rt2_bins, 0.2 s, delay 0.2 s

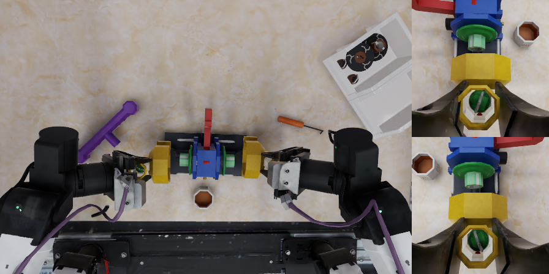R 269 -123 149, 4 84 -55, 100 -5 0, 35. L 263 132 157, -1 -85 -52, -100 1 1, 35. Camera 401 23 783, -11 -3 -99, 0 -100 3

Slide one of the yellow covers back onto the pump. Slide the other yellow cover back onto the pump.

0 128 128 128 128 128 129 255 128 128 129 128 128 128 255
